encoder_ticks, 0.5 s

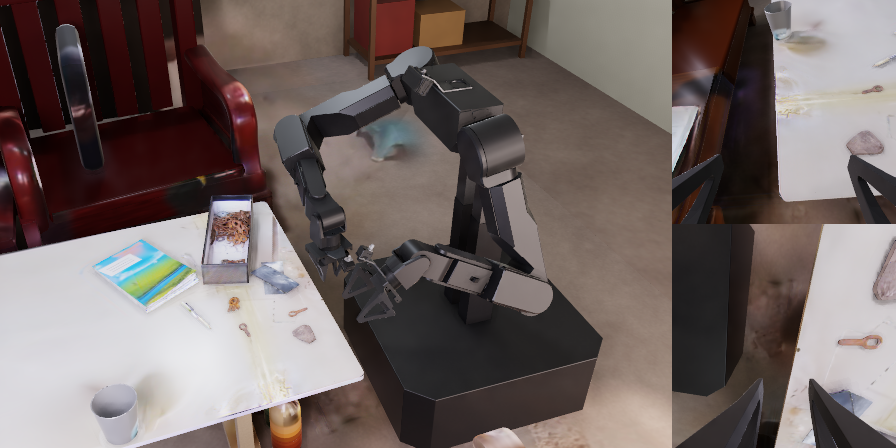R joints -64 8 95 -89 -62 17 81, 446 61 86, -1 1 -100, 98 20 -1, 35. L joints -11 -17 10 129 12 -2 -61, 465 299 183, 85 7 -53, -1 -99 -15, 99. Torso joints 220. Base. Camera 879 1418 1214, -26 -78 -56, -95 31 0
1320,2140,3134,1031,1344,2240,2964,35,1917,1854,2163,3515,2188,2029,1355,99,220,0,0,2048

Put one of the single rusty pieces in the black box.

1320,2140,3134,1031,1344,2240,2964,36,1917,1854,2163,3515,2188,2029,1355,99,220,24,7,2048
